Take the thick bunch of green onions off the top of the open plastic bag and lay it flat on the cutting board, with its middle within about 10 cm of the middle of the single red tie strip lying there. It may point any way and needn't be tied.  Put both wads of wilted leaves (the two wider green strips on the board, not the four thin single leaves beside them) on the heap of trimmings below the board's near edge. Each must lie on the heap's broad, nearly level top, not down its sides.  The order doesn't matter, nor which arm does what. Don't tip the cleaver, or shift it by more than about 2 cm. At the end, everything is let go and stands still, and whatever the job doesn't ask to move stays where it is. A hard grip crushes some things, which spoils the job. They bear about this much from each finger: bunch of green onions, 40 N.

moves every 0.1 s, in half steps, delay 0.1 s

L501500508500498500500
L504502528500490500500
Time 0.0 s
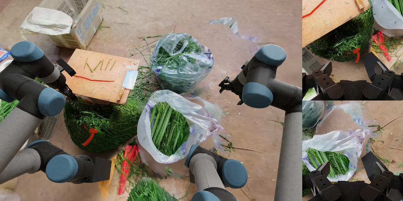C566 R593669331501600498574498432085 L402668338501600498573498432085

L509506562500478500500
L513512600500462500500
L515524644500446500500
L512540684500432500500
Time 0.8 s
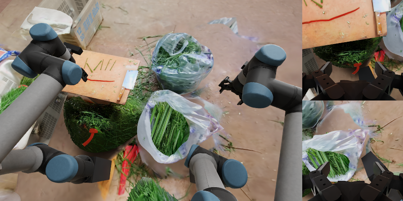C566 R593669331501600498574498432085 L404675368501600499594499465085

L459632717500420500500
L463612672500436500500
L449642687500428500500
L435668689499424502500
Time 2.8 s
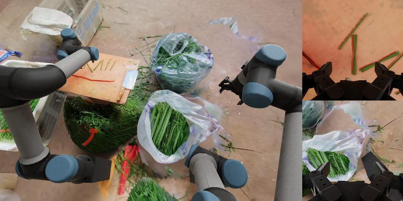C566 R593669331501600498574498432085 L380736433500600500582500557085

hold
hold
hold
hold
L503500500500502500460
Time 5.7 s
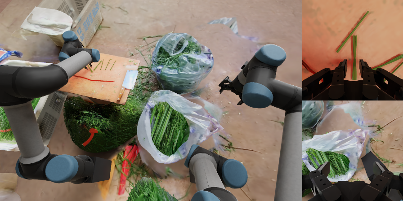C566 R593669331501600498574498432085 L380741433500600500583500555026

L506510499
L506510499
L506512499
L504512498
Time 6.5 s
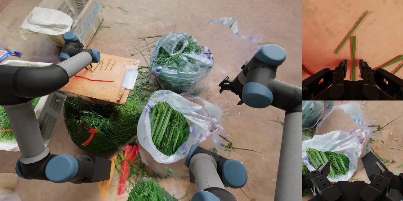C566 R593669331501600498574498432085 L380742434500600500583500555026

L505514496
L505514496
L505514496
L505514496
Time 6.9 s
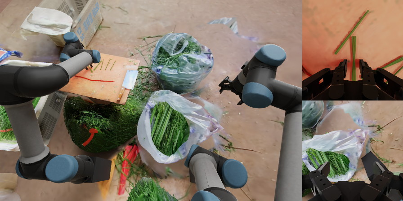C566 R593669331501600498574498432085 L380744434500600500583500555026

L505512496
L500500500
hold
L501498498
hold
L501500498500500500474
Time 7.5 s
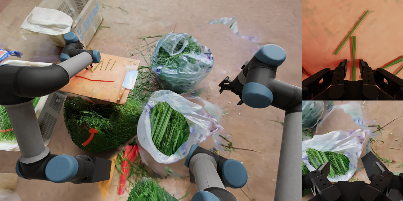C566 R593669331501600498574498432085 L380744434500600500583500555026

L501500498500500500474
L500500500500500500474
hold
L503496500500500500486
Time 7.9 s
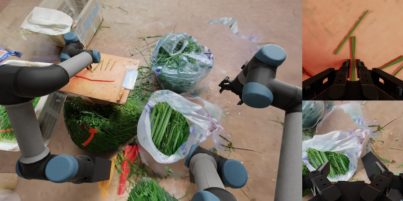C566 R593669331501600498574498432085 L380744434500600500584500555012

L503496500500500500490
L503496500500500500490
L503498500500500500490
L503498500
L503498500
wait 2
L503452492
L504406485
L502410484
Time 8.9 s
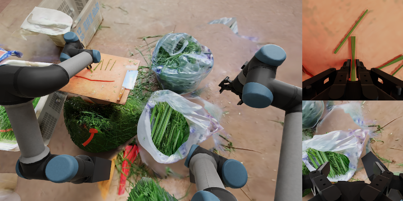C566 R593669331501600498574498432085 L381742434500600500583500555011

L502428487
L500456493
L501478496
L498490499
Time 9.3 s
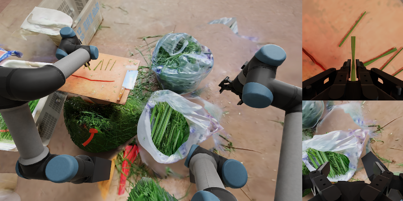C566 R593669331501600498574498432085 L381732432500600500583500555010

L500496500
hold
hold
hold
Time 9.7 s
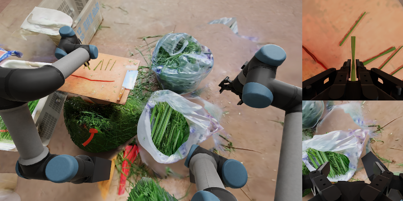C566 R593669331501600498574498432085 L381731432500600500583500555010

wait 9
L503498492
L514496475500508500490
L531494446500518500490
L551490408500528500490
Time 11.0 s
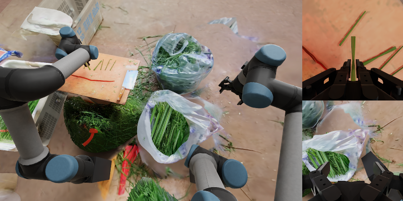C566 R593669331501600498574498432085 L382732430500600500584500554010

L568488369500540500490
L577488330502550501490
L581492296502560501490
L577498265502566501490
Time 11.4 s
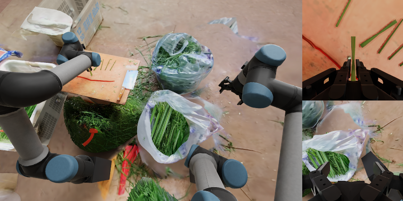C566 R593669331501600498574498432085 L389731417500600499591500541010

L567506240500570500490
L547506295500554500490
L535514286500556500490
L523520282501556498490
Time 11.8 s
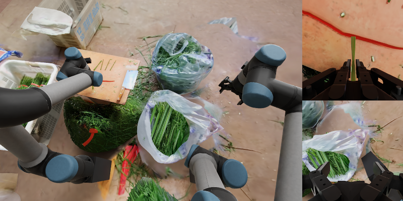C566 R593669331501600498574498432085 L398732387500600499599500513010

L515528271501558498490
L503534270501558498490
L495536286500554500490
L489534319500544500490
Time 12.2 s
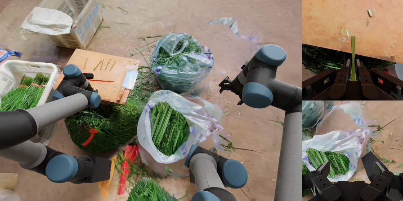C566 R593669331501600498574498432085 L400735363500600500600500493010

L489526364500534500490
L492518411500522500490
L494510448500512500490
L496504472500506500490
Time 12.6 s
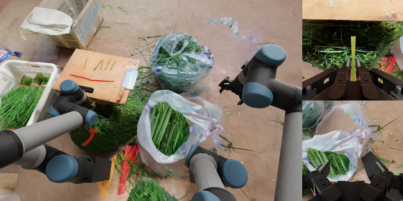C566 R593669331501600498574498432085 L399738346500600499597500477010

L498500486
L499500494
L500498497
hold
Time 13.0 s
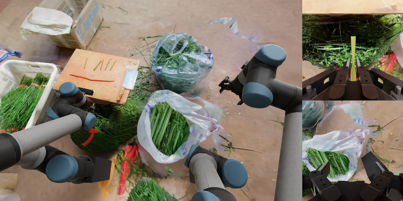C566 R593669331501600498574498432085 L398739343500600499597500476010

hold
hold
hold
hold
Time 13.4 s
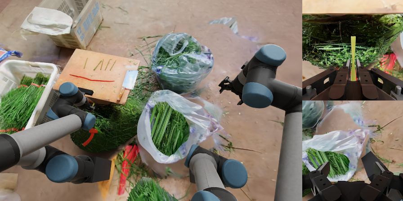C566 R593669331501600498574498432085 L398739343500600499597500475010

hold
L502510501
L502534507
L506568512
L506606515
L504636511
L502654504
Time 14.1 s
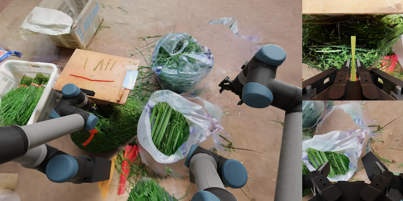C566 R593669331501600498574498432085 L399745344500600499597500475010

L498654493
L494640485
L492610484
L495574486
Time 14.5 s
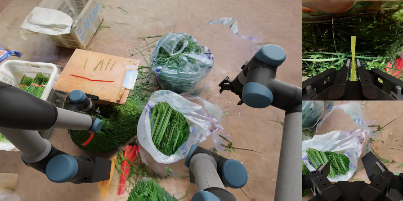C566 R593669331501600498574498432085 L399765344500600499597500475010

L496544492
L496524495
L498512496
L498506499
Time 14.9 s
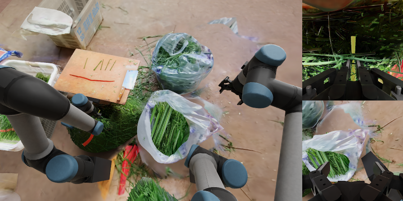C566 R593669331501600498574498432085 L398770343500600499597500475010

L498504499
hold
L500504500
L500504500
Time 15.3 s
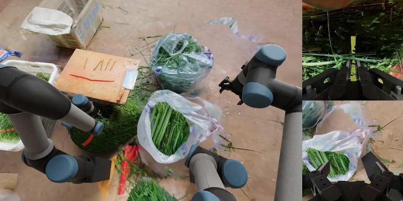C566 R593669331501600498574498432085 L398770343500600499597500475010

L500506500
L500506500
L500506500
L500506500
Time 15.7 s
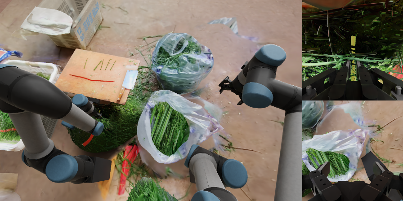C566 R593669331501600498574498432085 L398771343500600499597500475010

L500506500
L500508500
L500500500
L500500500
